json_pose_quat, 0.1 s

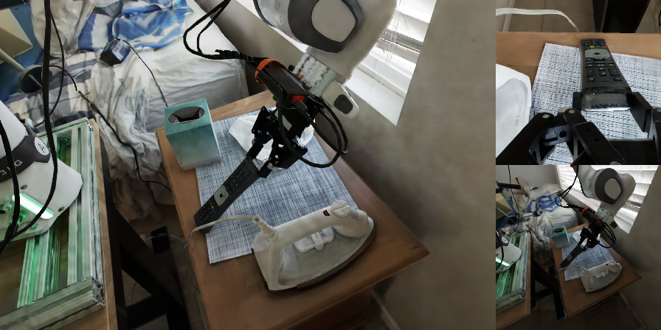R 403 -135 126, -68 1 -73, 2 100 0, 52. Camera 280 -498 542, 19 65 -73, 90 -41 -13
{"arm": {"position": [0.403, -0.135, 0.126], "rotation": [0.367, -0.008, -0.930, -0.001], "gripper": 0.052}}

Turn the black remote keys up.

{"arm": {"position": [0.426, -0.132, 0.112], "rotation": [0.289, -0.008, -0.957, -0.002], "gripper": 0.013}}
